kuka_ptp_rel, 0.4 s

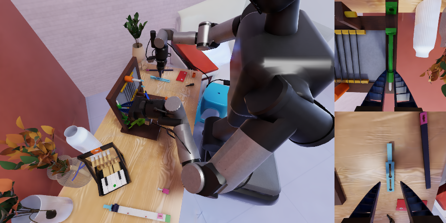R joints -48 -39 16 -49 -45 84 -87, 455 -362 63, 6 0 -100, -4 -100 0, 50. L joints -32 41 -51 -114 150 -65 11, 526 126 259, 97 -2 -25, 2 100 -2, 15. Camera 220 458 796, 13 -55 -83, -97 -22 -1

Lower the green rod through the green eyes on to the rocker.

R: GRIP(49.3)
L: PTP_REL {A1 0.42, A2 -0.36, A3 -0.36, A4 1.13, A5 -1.09, A6 0.82, A7 -0.86}
L: GRIP(13.7)
